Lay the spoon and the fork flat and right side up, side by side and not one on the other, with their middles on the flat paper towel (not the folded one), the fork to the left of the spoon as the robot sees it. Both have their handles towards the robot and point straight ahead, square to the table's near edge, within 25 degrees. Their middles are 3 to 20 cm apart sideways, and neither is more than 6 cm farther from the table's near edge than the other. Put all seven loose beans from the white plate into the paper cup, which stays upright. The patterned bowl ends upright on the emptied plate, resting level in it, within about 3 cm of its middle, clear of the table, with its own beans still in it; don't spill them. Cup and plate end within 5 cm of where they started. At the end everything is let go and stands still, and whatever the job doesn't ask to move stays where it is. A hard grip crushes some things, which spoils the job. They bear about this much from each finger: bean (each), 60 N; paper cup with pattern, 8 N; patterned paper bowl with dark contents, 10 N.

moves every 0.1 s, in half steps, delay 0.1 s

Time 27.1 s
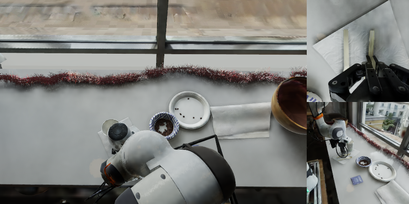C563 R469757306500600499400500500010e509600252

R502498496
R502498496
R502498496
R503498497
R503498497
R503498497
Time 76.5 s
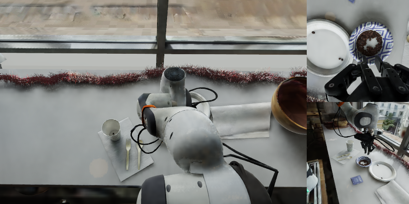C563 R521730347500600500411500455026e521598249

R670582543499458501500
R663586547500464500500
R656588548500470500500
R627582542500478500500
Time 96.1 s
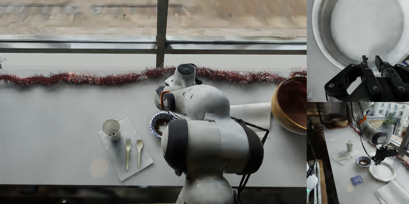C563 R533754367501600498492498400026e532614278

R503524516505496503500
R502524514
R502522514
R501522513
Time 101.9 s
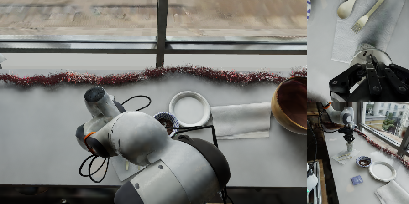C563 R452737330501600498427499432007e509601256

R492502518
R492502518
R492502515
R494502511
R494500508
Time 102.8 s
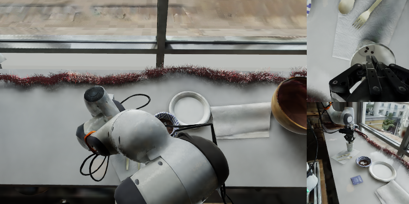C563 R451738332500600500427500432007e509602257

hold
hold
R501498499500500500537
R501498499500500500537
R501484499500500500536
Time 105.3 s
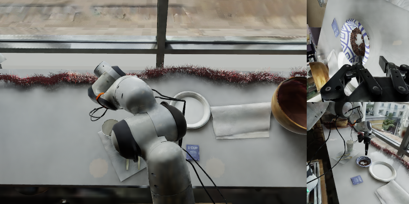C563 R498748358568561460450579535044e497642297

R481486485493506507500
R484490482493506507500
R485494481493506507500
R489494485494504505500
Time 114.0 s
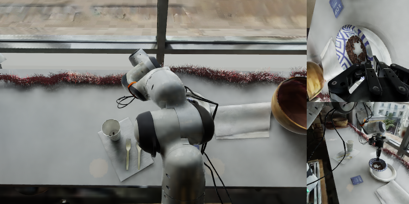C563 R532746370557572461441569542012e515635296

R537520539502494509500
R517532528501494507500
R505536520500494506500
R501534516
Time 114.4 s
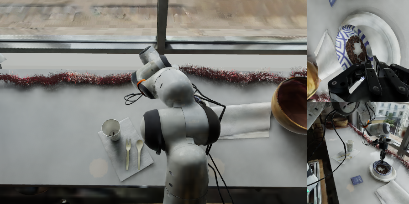C563 R538749374554576463438565544012e518636297

R502524514
R504518513
R505510514
R505506514
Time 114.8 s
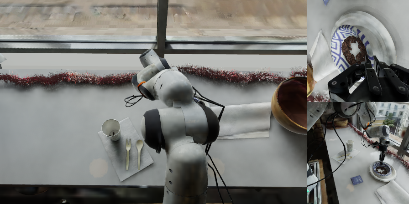C563 R538754374553577463437564544012e519638298

R505500514
R505500514
R505498514
R505498514
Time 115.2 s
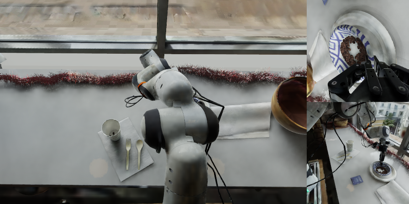C563 R538755374553577463437564544012e519639299

R504498513
R501498510
R500500506
hold
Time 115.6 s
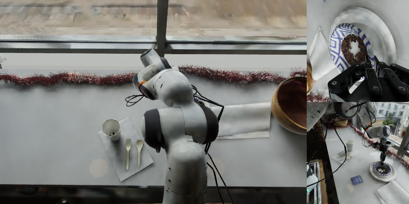C563 R539755376553577464436564543012e518639299

hold
hold
R499498496
R499498496
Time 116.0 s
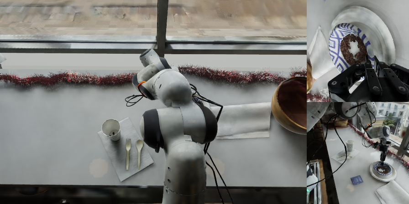C563 R539755376554576464436564542012e518640299

R499498496
R499498496
R499498496
R499498496
R499498496
R499498496
R499498496
R499498496
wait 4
R496494501500502500509
R493490501500502500509
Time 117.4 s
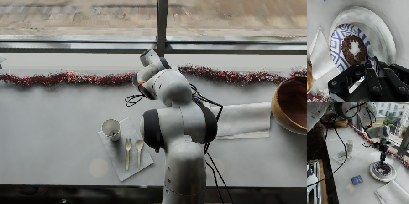C563 R539755376554576464437565542013e518640299

R485478508501502501507
R478466514
R469446520
R463432525
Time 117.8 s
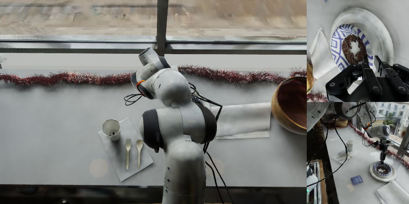C563 R537753377554576464437565543021e517640299

R465408524507500510500
R468392521513500521500
R478376514521500532500
R487364506526500541500
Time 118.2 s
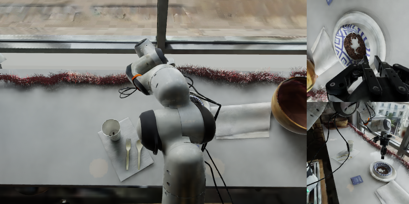C563 R531741381550580466434560545021e516636297

R497388497525498537500
R505416488518498527500
R504456480511498515500
R498490483507498507500
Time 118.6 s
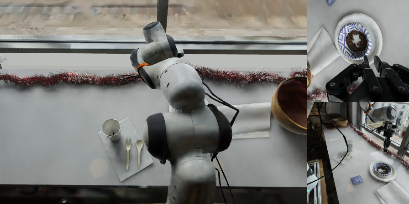C563 R531724383536590474426544551021e521624289

R495508488504498504500
R496512493504498504500
R499508496504498504500
R501504499505500503500
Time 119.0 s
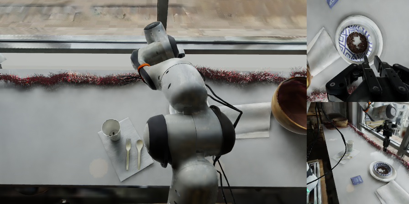C563 R530723382535590475425543550021e521621287

hold
R502496496
R502494496
R500496497
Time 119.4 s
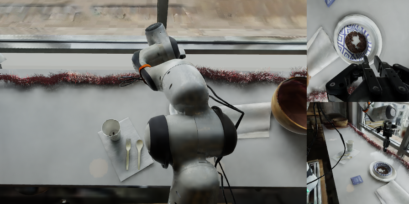C563 R530724382534591477424541551021e522620286

hold
hold
R499504501
R500504503
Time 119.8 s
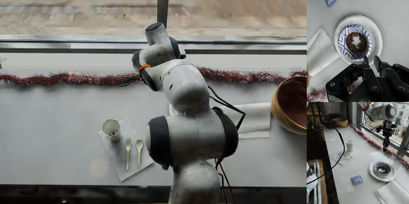C563 R530723381534591477424541551021e522620285

hold
R500502503
R500502503
R500502503
R500502503
R500502503
R500502503
R500502503
R500502503
R500502503
hold
R500502503
hold
hold
R498500504
R498500504
R498498504
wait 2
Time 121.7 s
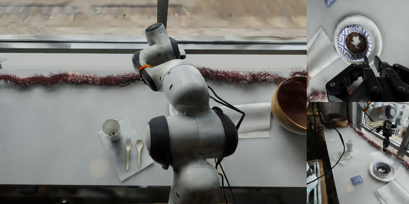C563 R530724381534591477425541552021e522620285

hold
hold
hold
hold
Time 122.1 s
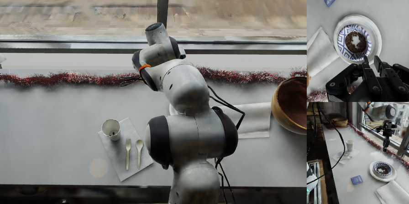C563 R530723382534591477425541552021e522620285

done
